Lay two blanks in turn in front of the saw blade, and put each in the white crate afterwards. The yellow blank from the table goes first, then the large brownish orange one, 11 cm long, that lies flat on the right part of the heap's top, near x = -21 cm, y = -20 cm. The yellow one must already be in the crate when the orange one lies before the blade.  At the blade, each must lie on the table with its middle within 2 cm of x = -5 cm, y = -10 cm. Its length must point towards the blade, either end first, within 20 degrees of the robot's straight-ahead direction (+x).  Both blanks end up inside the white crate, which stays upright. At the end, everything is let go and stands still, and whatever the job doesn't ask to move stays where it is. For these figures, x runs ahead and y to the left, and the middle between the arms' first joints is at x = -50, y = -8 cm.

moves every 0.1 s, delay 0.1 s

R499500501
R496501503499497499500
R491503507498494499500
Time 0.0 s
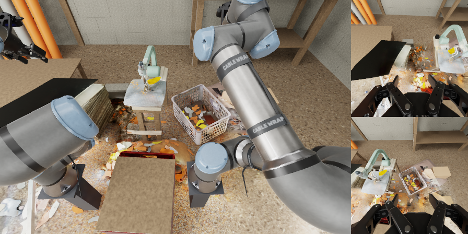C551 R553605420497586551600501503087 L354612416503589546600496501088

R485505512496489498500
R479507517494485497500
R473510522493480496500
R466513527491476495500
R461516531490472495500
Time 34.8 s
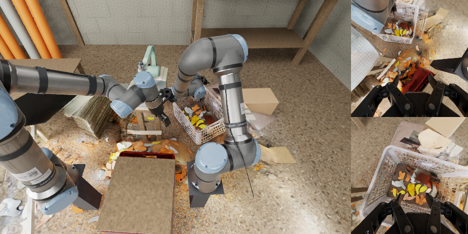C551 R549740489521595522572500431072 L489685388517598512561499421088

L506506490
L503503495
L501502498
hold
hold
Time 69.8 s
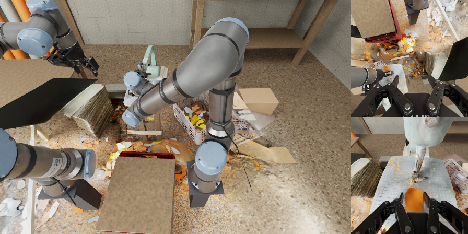C551 R458687443499583556600500502057 L403629415504598517403500524087

R501500500500500500460
R501500500500500500460
R501500500500500500460
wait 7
R500500500
R503486496
R505471492499501500490
R518459487498505500490
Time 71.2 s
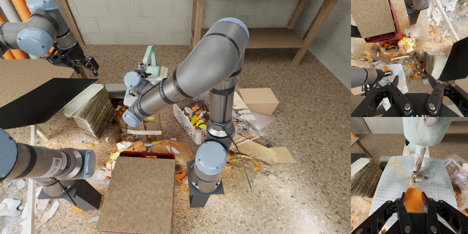C551 R458686443499583556600500502052 L403629415504598517403500524087

R530450484496508500490
R543447482495511501490
R553447481493513501490
R559447481493514501490
R562448481492515501490
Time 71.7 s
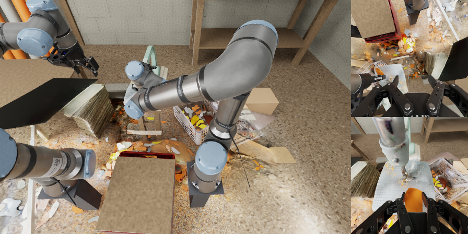C551 R468673438503585552600500494052 L403629415504598517403500524087

R564448481492515501490
R565448481492515501490
R549460485494512501490
R534472490496508501490
R519483494498505501490
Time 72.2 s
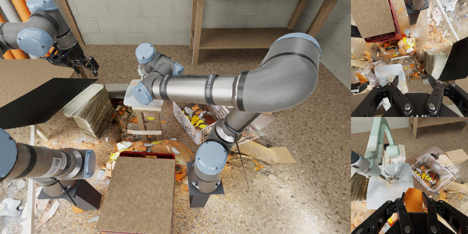C551 R486659432510589544598500479052 L403629415504598517403500524087

R509491497
R504494499
R501496500
R500497500
hold
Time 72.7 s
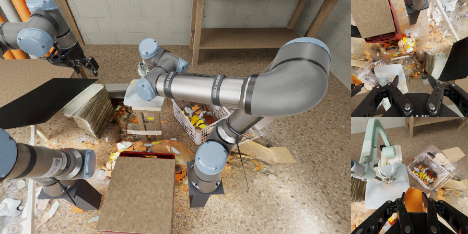C551 R490656431511590542597500476052 L403629415504598517403500524087

hold
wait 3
R501504505500501500490
R508513517499505500490
R520528535497512500490
R536547556495520501490
